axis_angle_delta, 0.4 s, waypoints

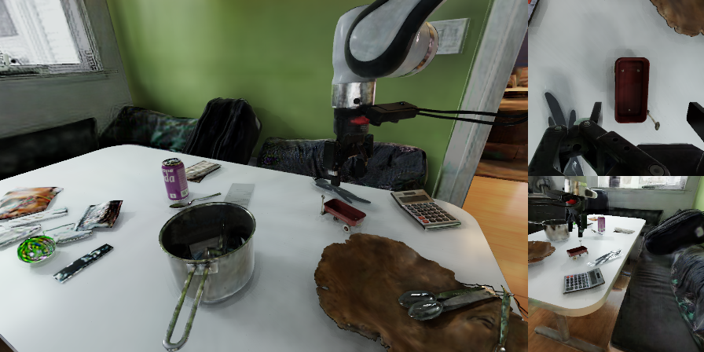R 593 35 121, -12 7 -99, 8 100 6, 88. Camera 319 506 384, 71 -56 -43, -63 -77 -3

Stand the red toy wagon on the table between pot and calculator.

position: 0.3 0.0 0.0; rotation: -0.11 -0.98 -0.17 0.2
